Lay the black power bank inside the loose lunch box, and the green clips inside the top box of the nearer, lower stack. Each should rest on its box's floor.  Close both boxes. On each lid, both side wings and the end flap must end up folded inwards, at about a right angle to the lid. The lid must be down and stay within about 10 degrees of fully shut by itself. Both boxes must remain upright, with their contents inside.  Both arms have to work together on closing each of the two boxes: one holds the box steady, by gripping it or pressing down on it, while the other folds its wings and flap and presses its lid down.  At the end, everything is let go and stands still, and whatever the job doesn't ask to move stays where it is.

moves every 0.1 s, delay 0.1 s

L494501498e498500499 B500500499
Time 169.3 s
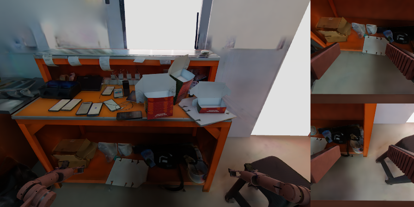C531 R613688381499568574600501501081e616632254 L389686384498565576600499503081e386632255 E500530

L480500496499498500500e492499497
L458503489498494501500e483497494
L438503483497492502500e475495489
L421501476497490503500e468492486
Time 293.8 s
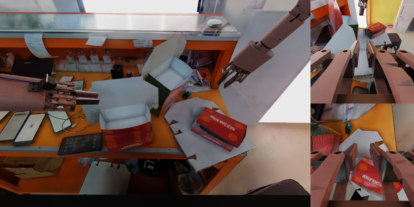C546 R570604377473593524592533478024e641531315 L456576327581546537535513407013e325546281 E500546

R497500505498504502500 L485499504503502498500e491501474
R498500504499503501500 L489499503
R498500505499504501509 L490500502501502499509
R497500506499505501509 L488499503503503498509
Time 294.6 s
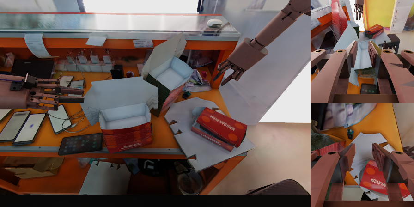C546 R568604382472593524587535466033e637533318 L445575329586538533527519406022e320544264 E500546

R497500506499504502500 L486498503502503498500
R498500504 L492499503
R498500505499504501509 L495500507501501498500
R496501507498506501509 L494501511503502498500
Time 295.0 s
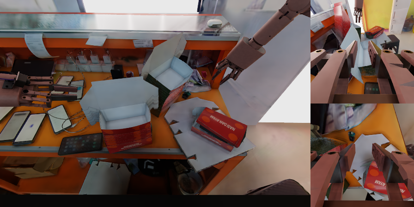C546 R567604384472593524584536460034e635533319 L441575331589535531525522406022e320542260 E500546

R496500508498506502506 L493501513502502498500
R496500508498506502500 L494502512503503498500
R496500508498506502500 L494502512503503498500
R497500505499504501500 L496501508
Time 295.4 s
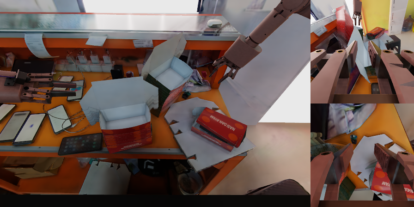C546 R565604388471593524579537451041e632534320 L438575336591531529521526406022e320543263 E500546

R498500504499503501510 L500501508501501499500
R497500506499504501510 L502503511502502499500
R497501506499505501506 L503503513501502499500
R497501506499505501500 L503502513501502499500e502516516
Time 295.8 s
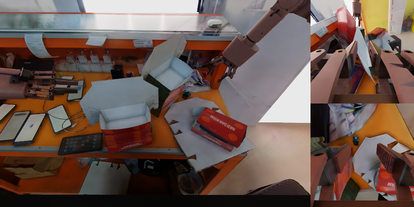C546 R564604390471593524575537446050e629534321 L437576340592529527519528406022e321545267 E500546

R497500506499504501500 L503503513502502499500e502518514
R497500506499504501500 L503505512
R497500506498505501500 L503503512501502499500
R497500504499503501500 L502501508
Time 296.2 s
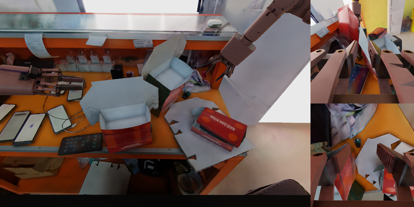C546 R563604393472593525571537440050e626535322 L438578346593527525517530406022e322551273 E500546

R494504503500502501500 L501500503
R492508504499502501500 Le500509500
R491509505499502501500 Le500510500
R491508505499502501500
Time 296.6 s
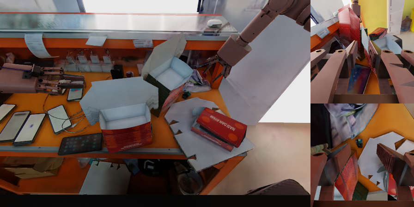C546 R560606395471593524568538437050e623536324 L439578348593527525516530406022e322554275 E500546

R491508504499502500500
R493506503
R494506502
R494506502
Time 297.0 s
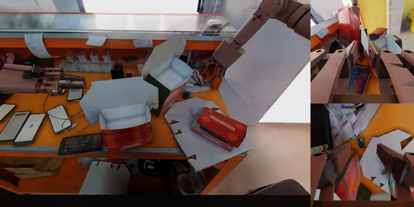C546 R557610396472593524567537435050e619538325 L439578347593527525516530406022e322554275 E500546

R494506501
R494505501 Le500508500
R495505501 Le500508500
R496505501
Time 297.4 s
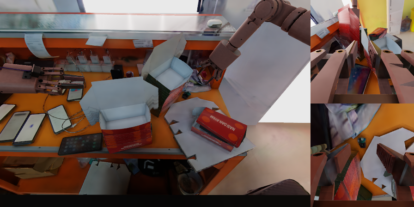C546 R554612397472593524567537435050e617539326 L439578347593527525516530406022e322556275 E500546

R497504501
R497504501
R496503501
R497503500
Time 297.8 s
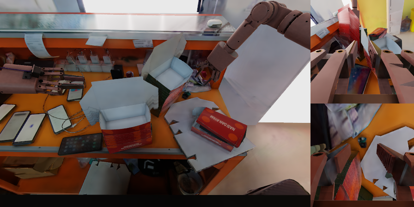C546 R553614397472593524566537435050e616540326 L439578347593527525516530406022e322556275 E500546

R497503500
R498502501
R498502501
R498502500
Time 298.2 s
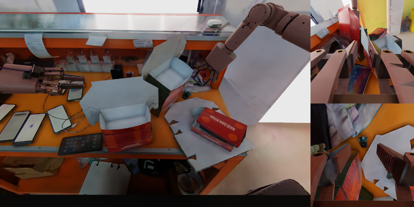C546 R552615397472593524566537435050e615540326 L439578347593527525516530406022e322556275 E500546

R498502500
R499501501
R498501500
R498502500 Le500505500
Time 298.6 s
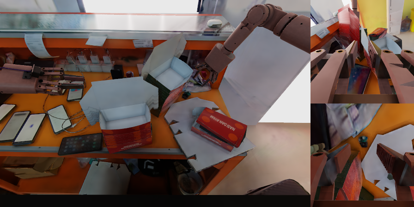C546 R551616397472593524566537435050e614541326 L439578347593527525516530406022e322556275 E500546

R498502501 Le500505500
R498502501
hold
R499501500
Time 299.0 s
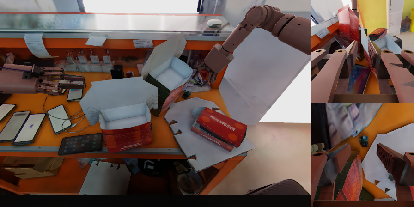C546 R550617398472593524566537435050e613541326 L439578347593527525516530406022e322558275 E500546

R498501500
R498502501
hold
hold
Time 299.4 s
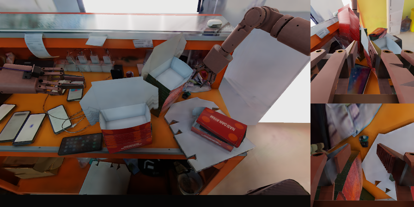C546 R550617398472593524566537435050e613542327 L439578347593527525516530406022e322558275 E500546

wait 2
R499505501
R498511503
R497513503
R497509502500501501500
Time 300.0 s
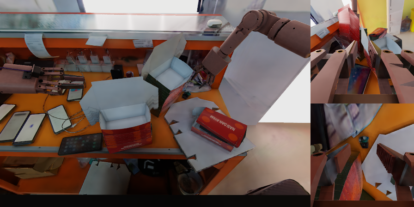C546 R549620399472593524566537435050e612543327 L439578347593527525516530406022e322558275 E500546

R497509502
R498511503
R498511502
R497509502
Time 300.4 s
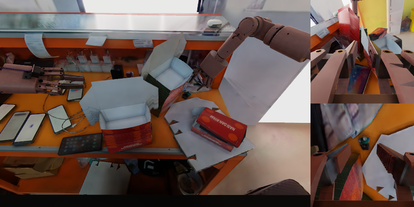C546 R548625400471592525565538435050e610546327 L439578347593527525516530406022e322558275 E500546

R497508502500500500495
R498508502500500500495
R498508502
R498507501
